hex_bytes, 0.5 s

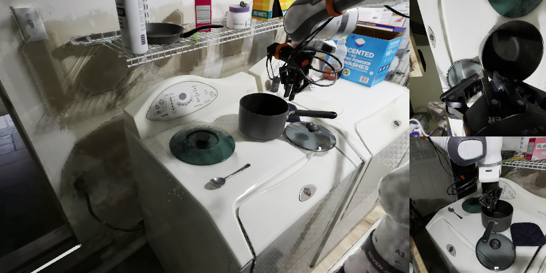R 302 391 801, -4 100 5, -53 -7 84, 21. Camera 567, 0 58 81, 100 -1 0

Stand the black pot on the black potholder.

8D87A289B87580E7D46AF
